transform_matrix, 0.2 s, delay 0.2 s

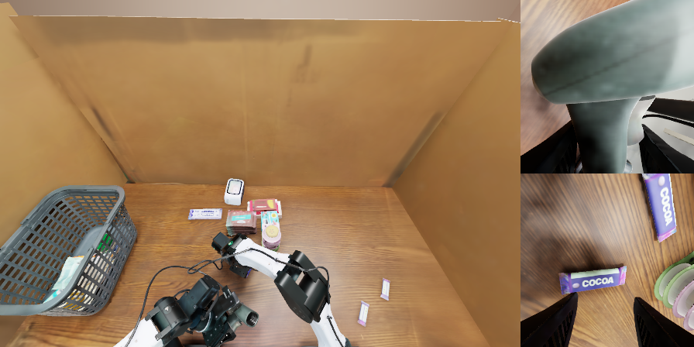R 291 33 58, 26 -17 -95, 83 -46 31, 50. L 71 77 118, -4 -57 -82, -73 -55 41, 49. Camera -45 -14 913, 71 0 -71, 1 -100 1
right matrix: 0.487 0.833 0.263 0.291 0.873 -0.458 -0.167 0.033 -0.019 0.311 -0.950 0.058; gripper: 0.050
left matrix: 0.687 -0.726 -0.037 0.071 -0.611 -0.549 -0.570 0.077 0.393 0.414 -0.821 0.118; gripper: 0.049

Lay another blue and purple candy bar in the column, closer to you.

right matrix: -0.306 0.931 0.201 0.290 0.936 0.332 -0.116 0.032 -0.175 0.153 -0.973 0.068
left matrix: 0.688 -0.725 -0.037 0.070 -0.611 -0.550 -0.569 0.077 0.392 0.414 -0.822 0.118; gripper: 0.043
